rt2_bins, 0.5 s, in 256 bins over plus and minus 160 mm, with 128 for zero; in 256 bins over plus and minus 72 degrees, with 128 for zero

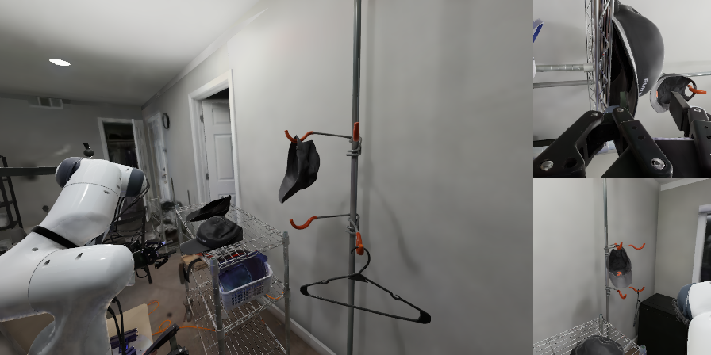R 259 398 13, 93 -30 22, -21 7 98, 45. Camera 135 -519 444, 59 79 -15, 80 -60 -4

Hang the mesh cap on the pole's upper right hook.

0 143 124 133 128 128 131 127
